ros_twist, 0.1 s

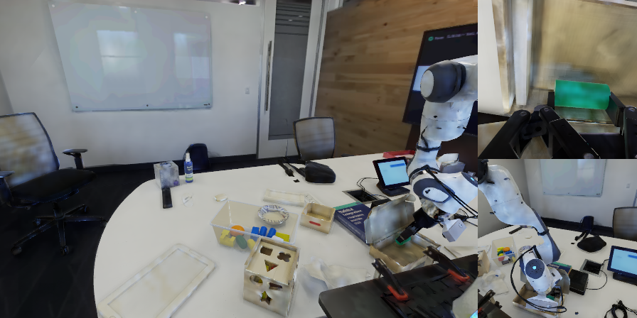R 403 -292 38, 34 11 -93, -29 96 0, 61. Camera -148 615 679, 89 -28 -36, -30 -96 2

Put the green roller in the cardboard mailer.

twist: {linear: {x: -0.001, y: 0.003, z: -0.021}, angular: {x: 0.00, y: 0.00, z: 0.00}}
gripper: {position: 0.021}
